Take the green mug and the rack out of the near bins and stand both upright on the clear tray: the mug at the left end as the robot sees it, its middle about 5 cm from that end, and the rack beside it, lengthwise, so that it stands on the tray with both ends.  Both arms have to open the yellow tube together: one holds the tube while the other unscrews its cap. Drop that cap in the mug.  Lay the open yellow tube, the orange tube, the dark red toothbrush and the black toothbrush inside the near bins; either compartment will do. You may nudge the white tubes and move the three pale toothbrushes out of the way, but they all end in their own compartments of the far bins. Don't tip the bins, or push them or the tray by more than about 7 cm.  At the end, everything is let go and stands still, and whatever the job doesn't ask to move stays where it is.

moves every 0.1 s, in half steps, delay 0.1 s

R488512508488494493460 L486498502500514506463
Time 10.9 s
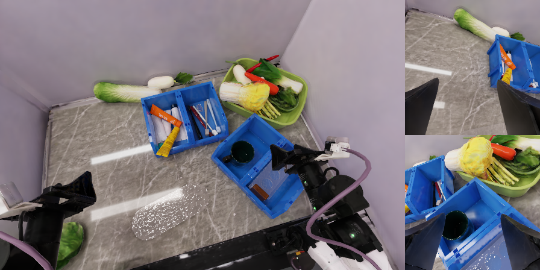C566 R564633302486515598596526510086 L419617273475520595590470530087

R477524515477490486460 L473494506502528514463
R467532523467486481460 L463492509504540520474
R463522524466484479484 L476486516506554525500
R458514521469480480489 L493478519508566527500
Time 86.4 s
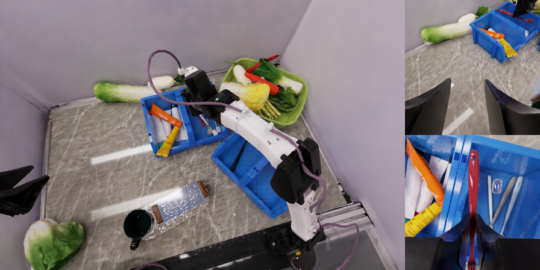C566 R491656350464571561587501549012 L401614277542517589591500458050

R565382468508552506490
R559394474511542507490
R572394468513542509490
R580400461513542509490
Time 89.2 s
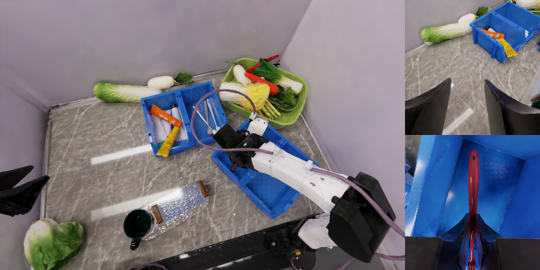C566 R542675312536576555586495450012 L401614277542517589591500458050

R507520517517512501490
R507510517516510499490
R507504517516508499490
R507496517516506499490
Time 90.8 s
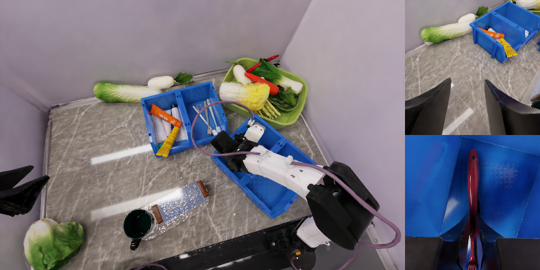C566 R541683315538571559584500446012 L401614277542517589591500458050

R509496495
R509496495
R507496496
R507496496499502498517
R509496495499502498517
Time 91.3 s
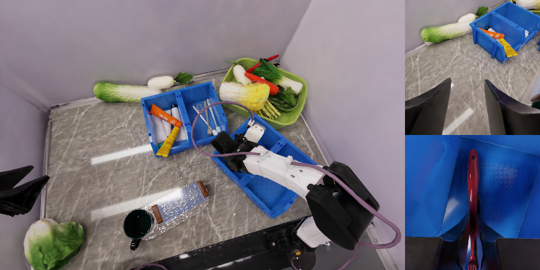C566 R541684315538571559584500446012 L401614277542517589591500458050

R507496496499502498515
R503490503
R500488506
R498488509
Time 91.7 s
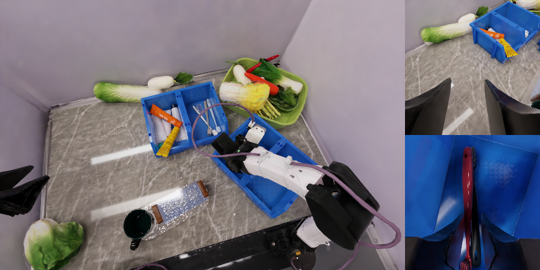C566 R543685313539572557584498445028 L401614277542517589591500458050

R497488509
R486440521511500507500
R474394531519498513500
R469348537527486515500
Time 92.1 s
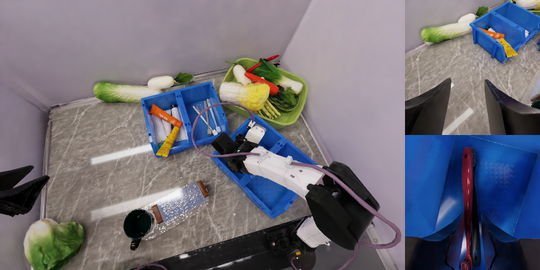C566 R542683313539572558584498445028 L401614277542517589591500458050

R469324537535474512500
R489342518529462498500
R499368504522454483500
R502388499519450473500
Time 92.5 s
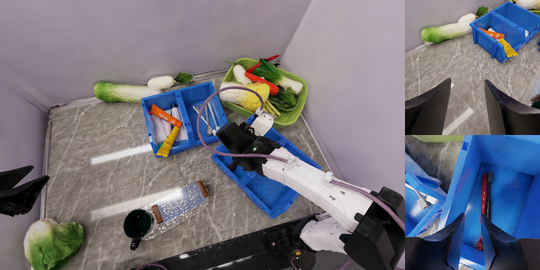C566 R539660317527565570588513454028 L401614277542517589591500458050

R500396500518446471500
R490402503518446471500
R482408503518444471500
R450430515517442474516
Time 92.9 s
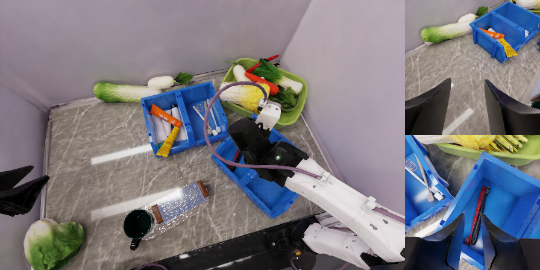C566 R541644317518557580597505475028 L401614277542517589591500458050

R418444527516440476516
R423460528514454483512
R409468536515458489500
R401476540516462491500
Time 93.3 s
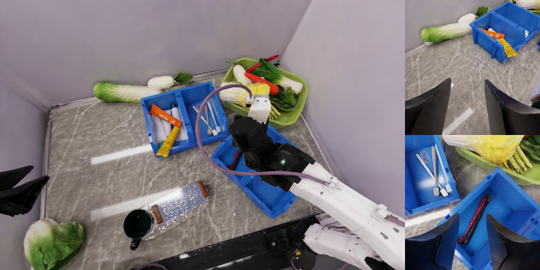C566 R535639318506553585600493498043 L401614277542517589591500458050

R389480546516460491500
R379480549517460493500
R379478549517458495500
R379476547517458495500
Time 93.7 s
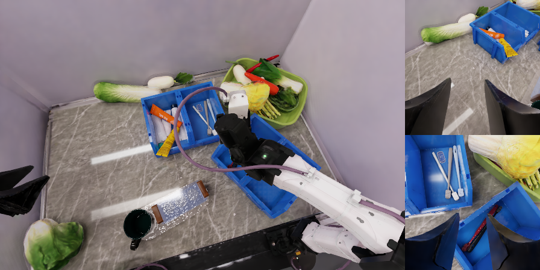C566 R522640323495551586598485515043 L401614277542517589591500458050

R378478545520458496500
R376482546520458496500
R377486544520458496500
R377492544518458497500
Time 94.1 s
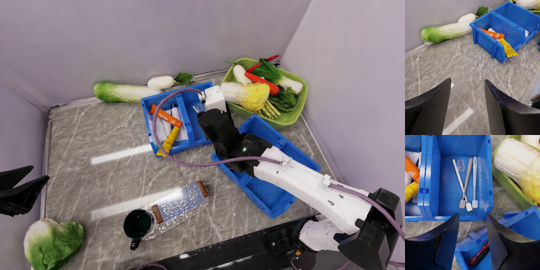C566 R510642328485549586594479528043 L401614277542517589591500458050

R377496544518458497500
R377498542518458497500
R403490532516466499500
R404494529516466499500
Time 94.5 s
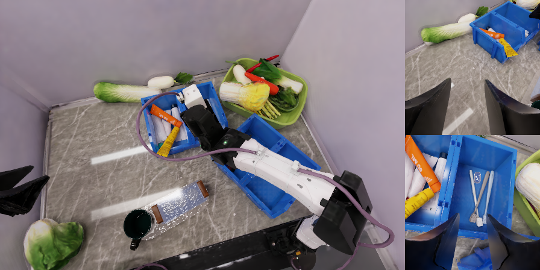C566 R497646334475549583587473542043 L401614277542517589591500458050

R400494530517464501500
R386498537519462501500
R402498528518468503500
R401502526517466501500
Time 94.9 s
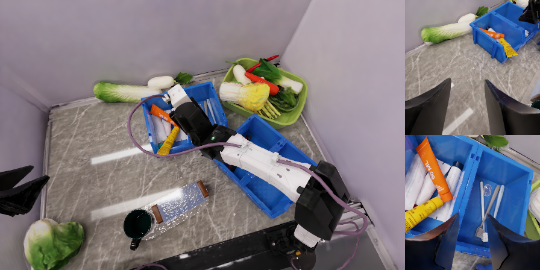C566 R487650338466548581579468552043 L401614277542517589591500458050

R399498526517464501500
R389492534520462502500
R402492528518466505500
R412496520516468504500
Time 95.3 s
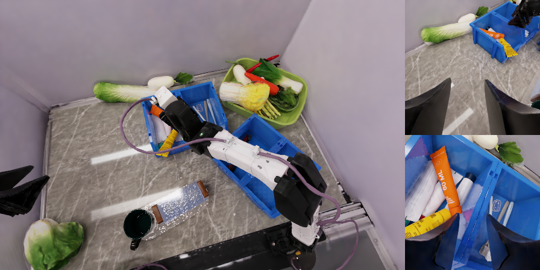C566 R477654342458548577571464560043 L401614277542517589591500458050

R419490516516472505500
R420482518517474507500
R427484514515476508500
R434484510514478506500
